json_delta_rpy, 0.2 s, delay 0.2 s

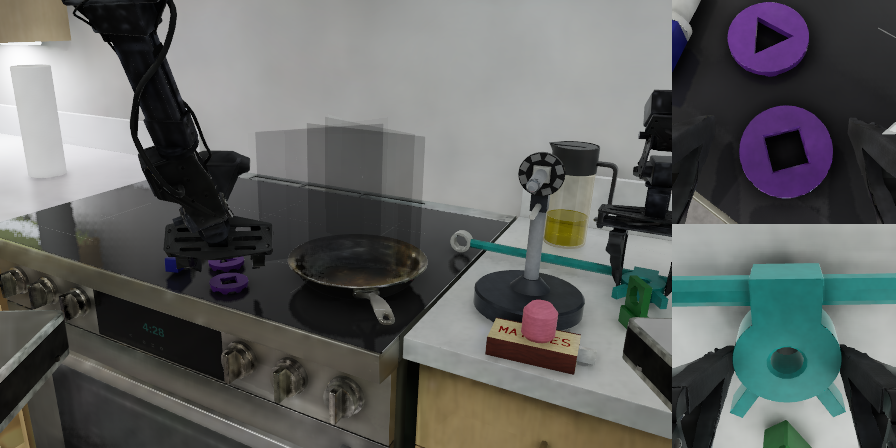R 504 -441 28, 0 0 -100, -52 -86 0, 58. L 552 175 39, 78 4 -63, 5 -100 0, 77. Camera -290 7 397, 94 0 -33, 0 -100 0

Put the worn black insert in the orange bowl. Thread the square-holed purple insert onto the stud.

{"right": {"position": {"x": -0.7, "y": -0.2, "z": 0.2}, "rotation": {"roll": 0.1, "pitch": 0.0, "yaw": 0.1}, "grip": 1.00}, "left": {"grip": 1.00}}
